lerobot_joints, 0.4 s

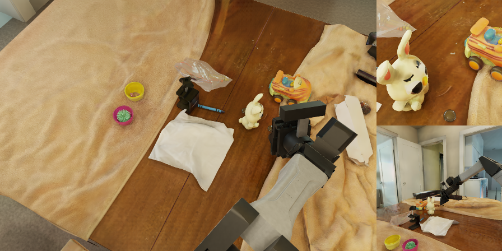R joints -14 128 99 -21 -43 -39, 547 -33 68, 62 55 -56, 67 -75 -1, 34. Camera 142 -6 752, 40 25 -88, 53 -85 0
{"j1.pos": -13.6, "j2.pos": 128.3, "j3.pos": 99.3, "j4.pos": -21.1, "j5.pos": -43.0, "j6.pos": -38.8, "grip.pos": 47}

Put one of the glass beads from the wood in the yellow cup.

{"j1.pos": -15.0, "j2.pos": 132.8, "j3.pos": 102.6, "j4.pos": -21.2, "j5.pos": -44.9, "j6.pos": -40.0, "grip.pos": 48}
